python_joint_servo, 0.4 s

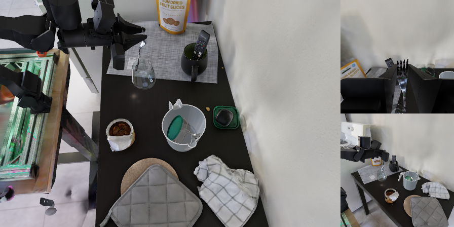R joints 5 65 42 11 -6 7, 387 53 289, 96 19 -20, 17 -98 -13, 16. Camera 432 -410 714, 3 45 -89, 100 -7 0
arm.servo_j([0.084, 1.129, 0.729, 0.198, -0.112, 0.117])
arm.gripper.move(0.016)

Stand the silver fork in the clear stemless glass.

arm.servo_j([0.220, 1.192, 0.649, 0.451, -0.035, 0.132])
arm.gripper.move(0.000)
